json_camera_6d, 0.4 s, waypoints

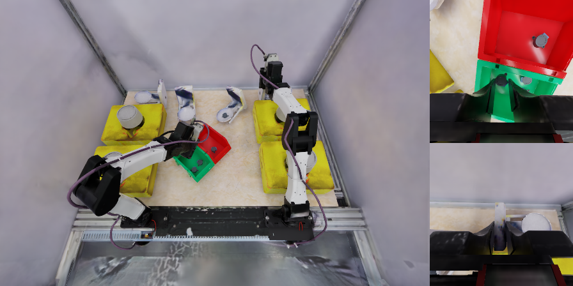R 264 -330 994, 3 -57 82, 100 -4 -6, 24. L -124 37 897, 23 -5 97, 86 48 -18, 29. Camera 857, -3 -49 -87
{"right": {"position": [0.264, -0.330, 0.994], "rotation": [-0.066, -0.821, -0.568, 0.997, -0.039, -0.059], "gripper": 0.024}, "left": {"position": [-0.124, 0.037, 0.897], "rotation": [0.455, -0.877, -0.154, 0.860, 0.478, -0.177], "gripper": 0.029}}

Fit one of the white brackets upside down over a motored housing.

{"right": {"position": [0.252, -0.379, 0.869], "rotation": [0.056, -0.771, -0.634, 0.997, 0.010, 0.076], "gripper": 0.000}, "left": {"position": [-0.140, -0.043, 0.812], "rotation": [0.454, -0.879, -0.149, 0.861, 0.475, -0.183], "gripper": 0.000}}
